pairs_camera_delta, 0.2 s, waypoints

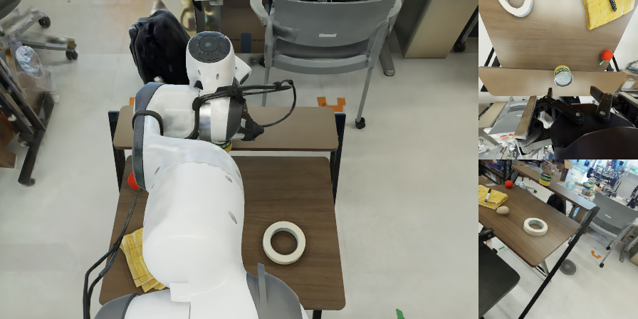R -59 -89 958, -3 28 96, -100 6 -5, 91. Camera 1034, -1 -51 -86

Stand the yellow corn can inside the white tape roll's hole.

position x=+10 y=-1 z=+9 rotation rx=-0.2 ry=+2.0 rz=+0.4
